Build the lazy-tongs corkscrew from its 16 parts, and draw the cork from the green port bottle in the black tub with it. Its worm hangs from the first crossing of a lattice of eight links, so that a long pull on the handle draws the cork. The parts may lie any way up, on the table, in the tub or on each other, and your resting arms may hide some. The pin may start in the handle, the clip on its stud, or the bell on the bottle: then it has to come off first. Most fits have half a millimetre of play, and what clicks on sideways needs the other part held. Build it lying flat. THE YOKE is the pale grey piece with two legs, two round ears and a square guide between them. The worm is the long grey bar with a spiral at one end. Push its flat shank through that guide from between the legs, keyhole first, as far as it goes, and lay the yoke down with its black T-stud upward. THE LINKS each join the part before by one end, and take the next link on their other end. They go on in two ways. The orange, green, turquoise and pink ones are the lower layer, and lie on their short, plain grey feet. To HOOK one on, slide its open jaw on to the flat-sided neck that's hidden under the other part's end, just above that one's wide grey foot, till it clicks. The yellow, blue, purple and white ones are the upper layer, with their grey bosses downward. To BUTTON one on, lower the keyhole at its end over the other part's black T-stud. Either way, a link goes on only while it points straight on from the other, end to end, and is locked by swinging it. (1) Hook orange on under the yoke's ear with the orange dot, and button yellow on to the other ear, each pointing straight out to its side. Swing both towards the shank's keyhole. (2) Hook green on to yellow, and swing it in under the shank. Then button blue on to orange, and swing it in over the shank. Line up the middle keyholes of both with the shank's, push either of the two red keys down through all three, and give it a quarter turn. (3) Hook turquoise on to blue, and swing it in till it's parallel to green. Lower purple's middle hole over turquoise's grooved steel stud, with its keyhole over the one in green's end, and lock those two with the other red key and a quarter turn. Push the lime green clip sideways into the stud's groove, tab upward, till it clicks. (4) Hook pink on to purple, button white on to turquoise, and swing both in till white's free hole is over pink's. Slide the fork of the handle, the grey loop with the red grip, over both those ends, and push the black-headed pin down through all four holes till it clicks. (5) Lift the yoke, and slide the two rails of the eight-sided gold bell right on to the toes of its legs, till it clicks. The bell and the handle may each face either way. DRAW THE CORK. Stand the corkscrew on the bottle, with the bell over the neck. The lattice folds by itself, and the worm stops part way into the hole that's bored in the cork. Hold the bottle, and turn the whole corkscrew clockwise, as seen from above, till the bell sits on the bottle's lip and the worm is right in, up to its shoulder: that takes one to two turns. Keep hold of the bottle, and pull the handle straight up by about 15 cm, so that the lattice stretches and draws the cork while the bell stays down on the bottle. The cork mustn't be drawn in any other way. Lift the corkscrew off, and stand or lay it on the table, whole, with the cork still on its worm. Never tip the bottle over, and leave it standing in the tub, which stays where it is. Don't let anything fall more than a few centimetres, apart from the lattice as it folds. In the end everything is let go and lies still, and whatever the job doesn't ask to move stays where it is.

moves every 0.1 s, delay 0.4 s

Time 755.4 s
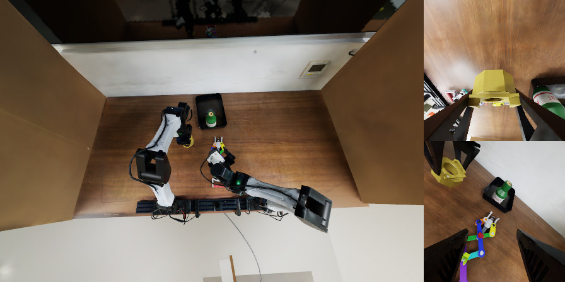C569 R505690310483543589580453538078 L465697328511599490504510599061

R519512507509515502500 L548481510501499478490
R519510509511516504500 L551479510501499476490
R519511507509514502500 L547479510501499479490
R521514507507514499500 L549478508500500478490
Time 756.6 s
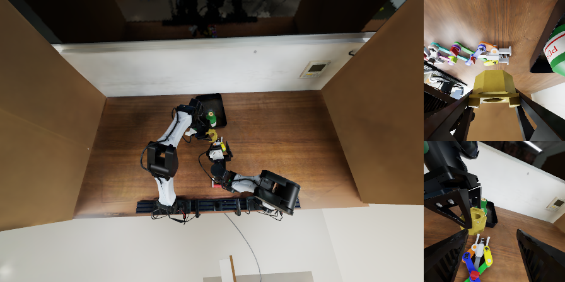C569 R507686321505509599595470498078 L498694334559580489509508599061

R502505503 L523479502499500489490
R502505501 L522480502499500490490
R502505501 L522481503500500490490
R502505501 L522480503500500490490
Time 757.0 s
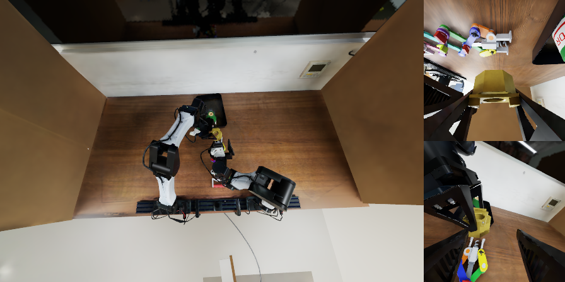C569 R510688324510508599594467493078 L504693336566574489509507599061

R502505501 L519480501500501491490
R502505501 L515482499499501492490
R502503500 L513482500500501493490
R501502500 L512482501500500494490
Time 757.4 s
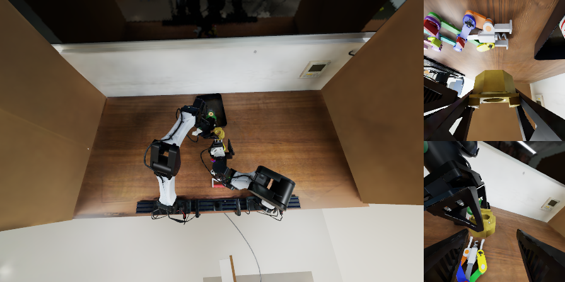C569 R510688324510508599594467493078 L507692336570570489509507599061

L512483501500500494490
L512483501500500494490
L510485500500501495490
L507488500501501497490
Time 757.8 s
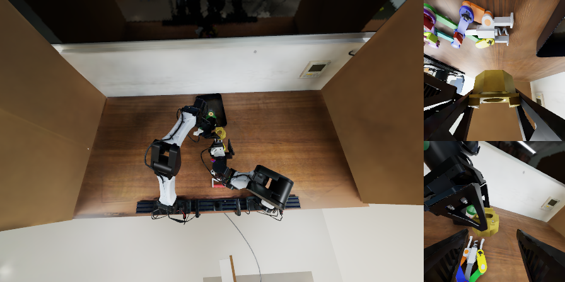C569 R510688325511508599594467493078 L508692336572569488509508599061

L503494500
L500498499
hold
hold
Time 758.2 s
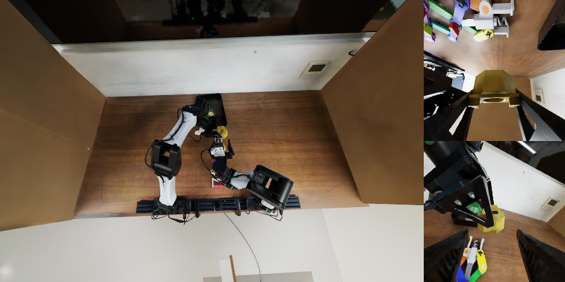C569 R510689325511508599594467493078 L511689337575566488510507599061

R502503508
R503505516500499499500
R503505521
R498502520500498498500
R495498517
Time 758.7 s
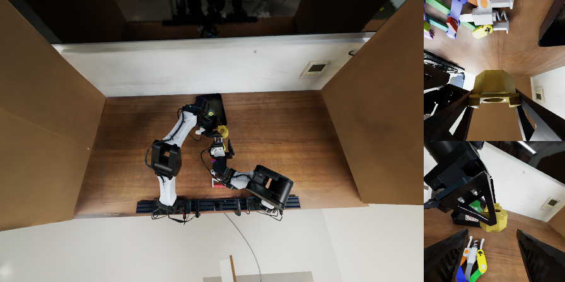C569 R511689325511508599594467492078 L511688337575565488510506599061

R494497515
R495497510
R495497509
R495496509
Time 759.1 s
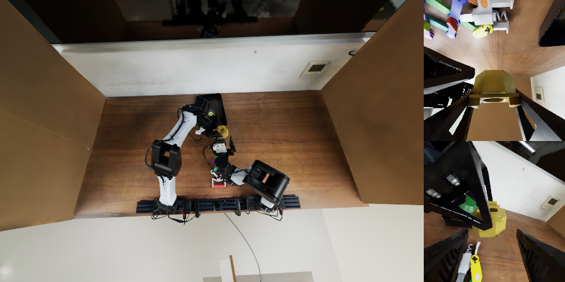C569 R513691331513508599594466491078 L511688337575565488510507599061

R496496510
R496496509
R496497508
R496497508
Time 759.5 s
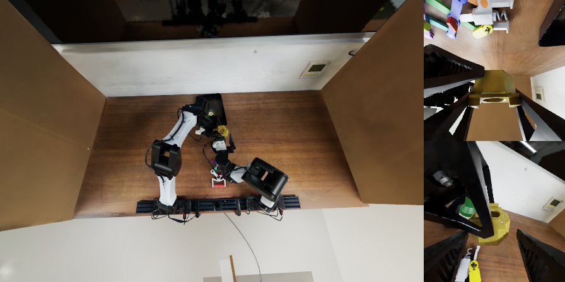C569 R513692334512509599593465492078 L511688337575565488510507599061

R496496506
R496496504
R496495503
R496495502
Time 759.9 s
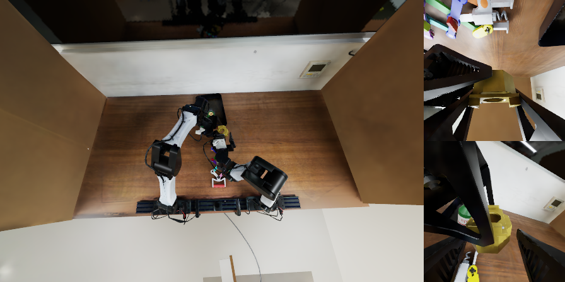C569 R513692336511509599593465492078 L511688337575565488510507599061

R496495502
R497495502
R497497502
R498498501
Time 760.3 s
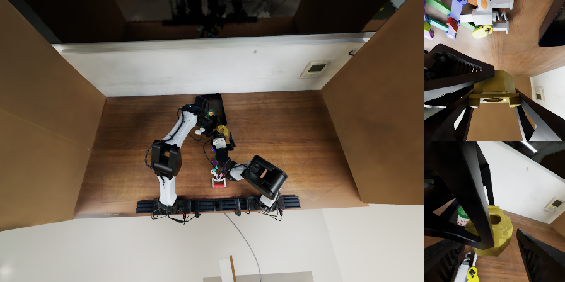C569 R513692337511509599593465493078 L511688337575565488510506599061

hold
hold
R500500500500500500460
R500500500500500500460
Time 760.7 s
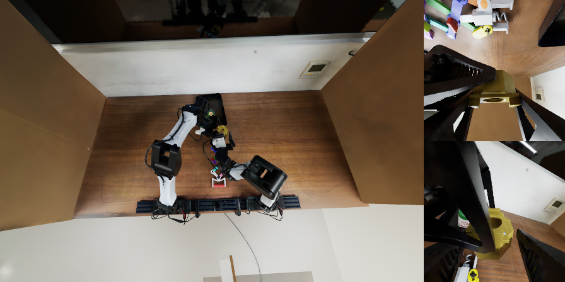C569 R513691337511508599594466493078 L511688337575565488510506599061

R501500500500500500460
R501500500500500499460
R501500500500500500460
hold
